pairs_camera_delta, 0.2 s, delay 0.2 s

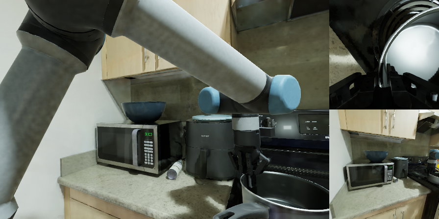R 261 217 492, 5 100 -3, 49 -5 -87, 10. Camera 308, -3 -100 0

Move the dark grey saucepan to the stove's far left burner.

position x=-1 y=-26 z=+0 grip=-9
